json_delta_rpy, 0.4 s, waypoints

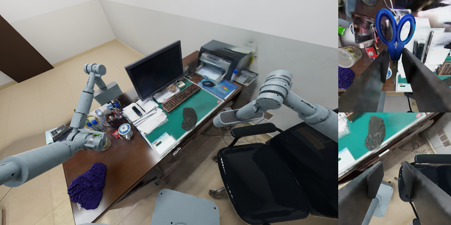R 597 -133 242, 32 11 -94, 33 -94 0, 36. L 679 556 179, 1 -1 -100, 80 -60 1, 25. Base. Head 14 54. Camera 261 12 777, 56 22 -80, 21 -97 -12

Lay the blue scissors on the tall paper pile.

{"right": {"position": {"x": -0.1, "y": -0.5, "z": 0.0}}, "left": {"position": {"x": 23.8, "y": -15.2, "z": -60.0}, "grip": 0.00}, "base": {"forward": 0.0, "left": 0.0, "turn_left": -0.1}, "head": {"pan": -0.1, "tilt": -0.2}}
